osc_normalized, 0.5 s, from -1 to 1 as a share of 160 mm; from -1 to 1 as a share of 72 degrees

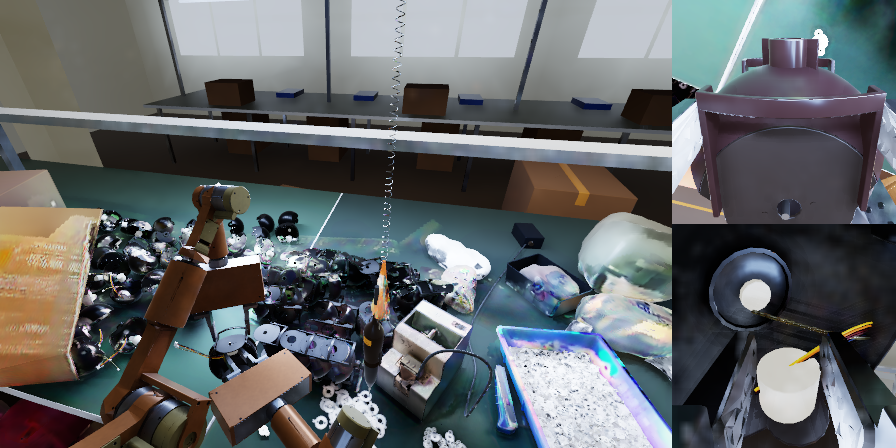R 654 214 161, 73 68 -9, -67 73 13, 21. L 698 230 182, -25 -6 -97, 27 -96 -1, 58. Base. Camera 248 -1 713, 86 2 -52, 2 -100 -1

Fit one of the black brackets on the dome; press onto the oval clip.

[0.032, 0.009, -0.009, -0.002, 0.002, -0.001, 1.00, 0.002, -0.007, 0.003, 0.000, -0.001, -0.004, -0.12, 0.000, 0.000, 0.000]
